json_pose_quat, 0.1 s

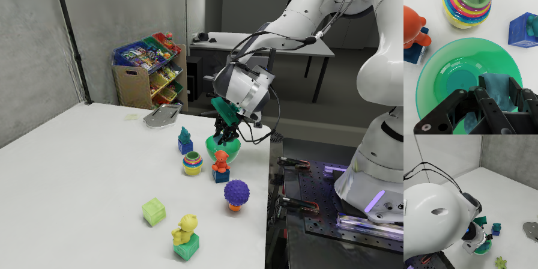R 464 -246 96, 44 2 -90, 65 -70 31, 36. Camera 326 550 640, 21 -81 -54, -97 -26 0
{"arm": {"position": [0.464, -0.246, 0.096], "rotation": [0.080, 0.896, 0.382, 0.214], "gripper": 0.036}}

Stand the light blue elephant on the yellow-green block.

{"arm": {"position": [0.464, -0.241, 0.100], "rotation": [0.071, 0.899, 0.376, 0.215], "gripper": 0.001}}
